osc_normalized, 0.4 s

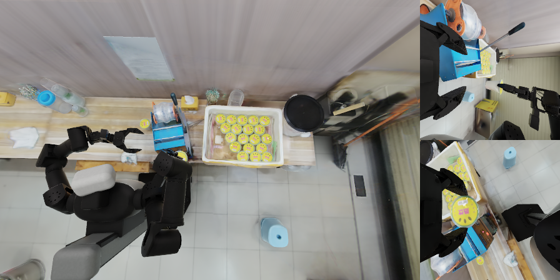R 201 -355 508, 12 -7 -99, 50 87 0, 86. L 322 -131 469, -9 -95 -30, -100 9 0, 92. Camera 90 -529 1456, 22 0 -98, -5 -100 -1

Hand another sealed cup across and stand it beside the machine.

[0.002, 0.002, 0.001, 0.000, 0.000, 0.000, -0.48, -0.229, -0.278, 0.004, 0.000, 0.000, 0.000, -1.00]
